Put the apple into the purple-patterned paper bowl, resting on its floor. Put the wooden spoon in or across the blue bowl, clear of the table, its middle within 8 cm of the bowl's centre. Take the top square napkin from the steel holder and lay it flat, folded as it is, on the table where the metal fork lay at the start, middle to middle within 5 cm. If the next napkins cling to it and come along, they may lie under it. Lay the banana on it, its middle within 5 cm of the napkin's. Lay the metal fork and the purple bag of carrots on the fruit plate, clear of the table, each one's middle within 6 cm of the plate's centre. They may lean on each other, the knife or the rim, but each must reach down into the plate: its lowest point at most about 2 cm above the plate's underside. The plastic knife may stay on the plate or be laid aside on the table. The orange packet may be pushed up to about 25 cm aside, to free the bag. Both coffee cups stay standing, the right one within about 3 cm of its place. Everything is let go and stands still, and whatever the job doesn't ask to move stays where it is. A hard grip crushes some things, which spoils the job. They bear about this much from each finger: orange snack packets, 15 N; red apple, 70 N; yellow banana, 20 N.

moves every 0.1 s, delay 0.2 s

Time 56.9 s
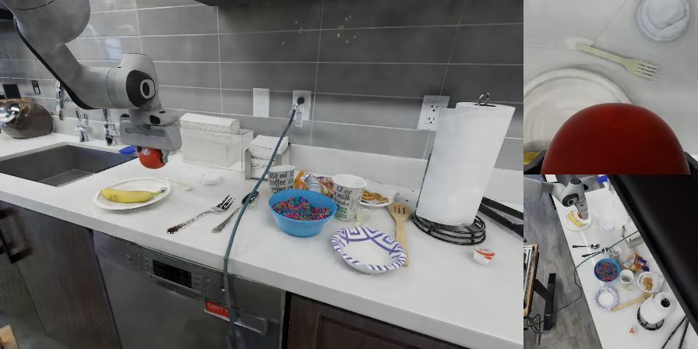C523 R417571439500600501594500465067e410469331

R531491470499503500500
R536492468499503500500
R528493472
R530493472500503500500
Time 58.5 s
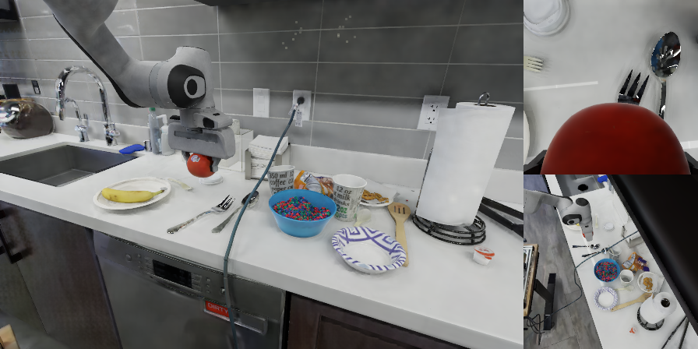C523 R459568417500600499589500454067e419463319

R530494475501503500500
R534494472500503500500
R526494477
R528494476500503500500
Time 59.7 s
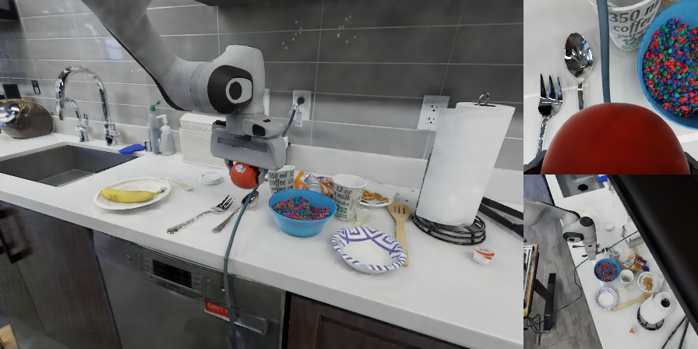C523 R490568399500600500584500446067e426462314

R533495483500503500500
R539496482500503501500
R532497486
R535499486499503501500
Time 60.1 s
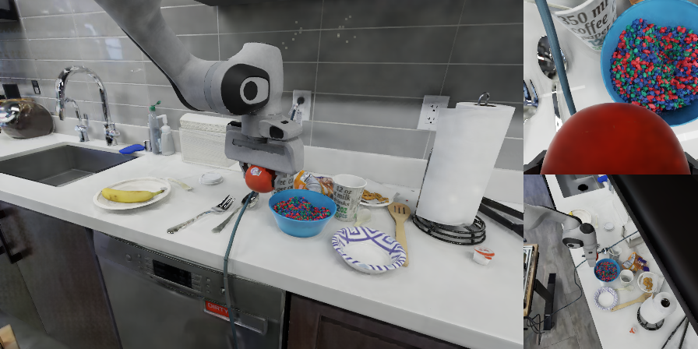C523 R499567393501600501582500443067e428462313

R536500486499504501500
R540500484498504501500
R533499487498503501500
R535499486498503502500
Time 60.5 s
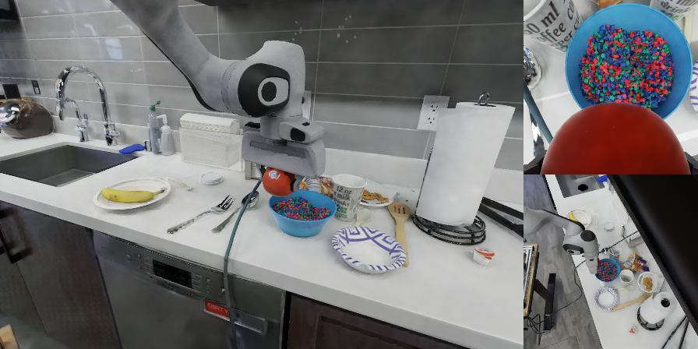C523 R510566388501600502580500440067e431463313

R536499486499503502500
R541499484499503502500
R534499487499503501500
R536502487498503501500
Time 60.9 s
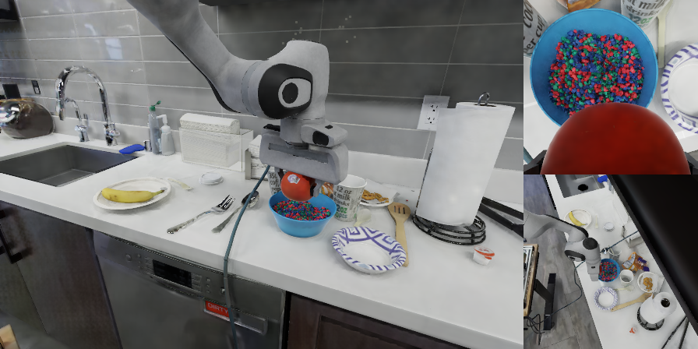C523 R520566383501600502578500438067e435465314

R537505488498503501500
R541507487498503502500
R532505491499502502500
R534510491499502502500
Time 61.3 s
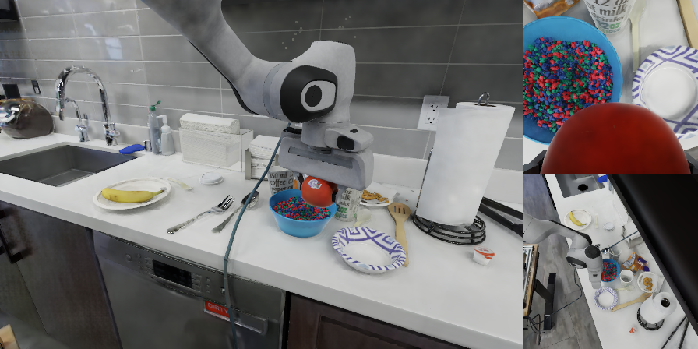C523 R531567377501600501577500436067e440468315

R536514492499503501500
R538517492498503501500
R532514494498502501500
R529514496
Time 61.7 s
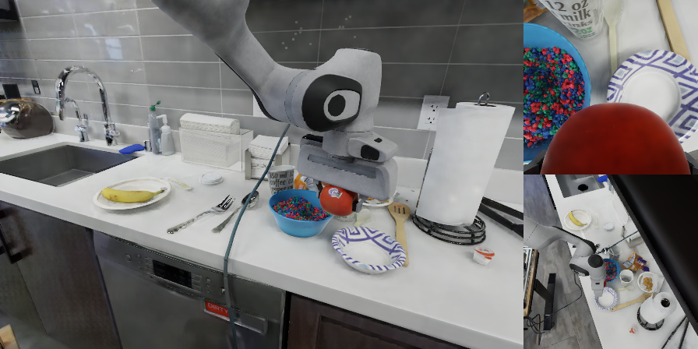C523 R540570374501600502575501434067e445472316

R525512498499501502500
R522510499
R520508499499502501500
R517507499
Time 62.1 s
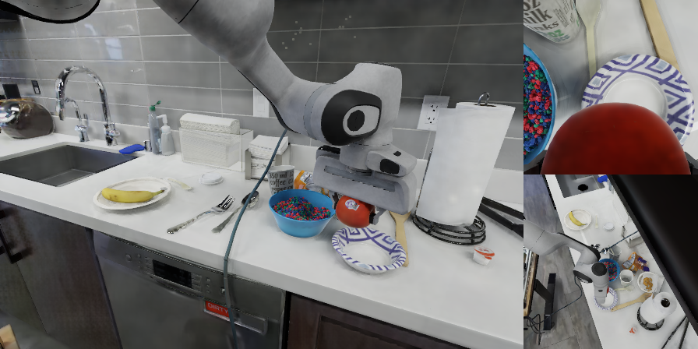C523 R548576371501600501574500433067e451477318

R514505500
R510502501
R509501501
R509501501
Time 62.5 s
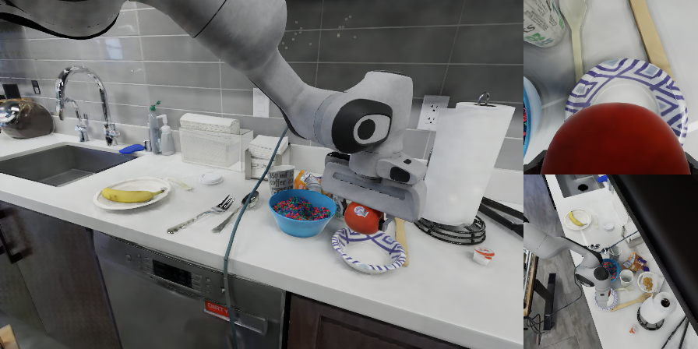C523 R553578370501600501573500431067e454481319

R509502500
R510503499
R508502500
R506500501
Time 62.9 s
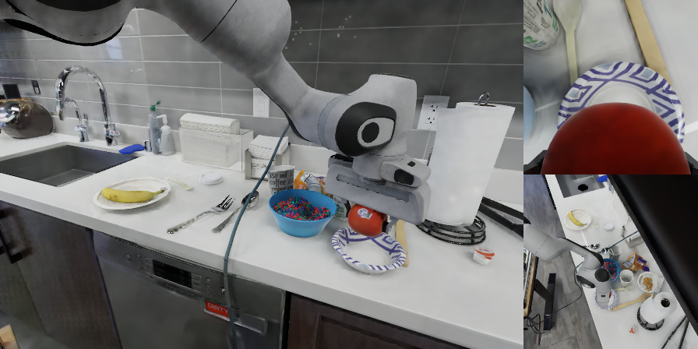C523 R555580370501600501573500431067e455482320

R504499502
R503498502
R502497502
R502498502
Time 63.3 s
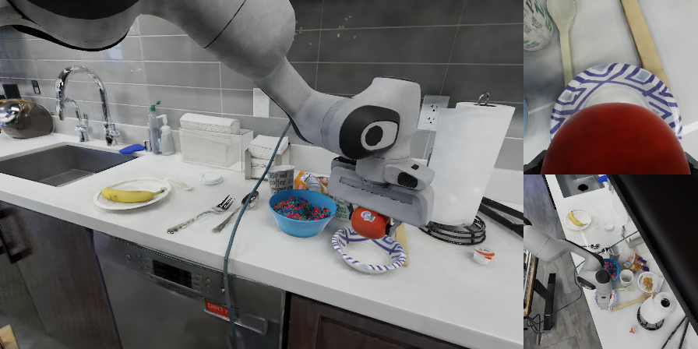C523 R556580370501600501573500431067e456483320

R502499501
hold
hold
hold
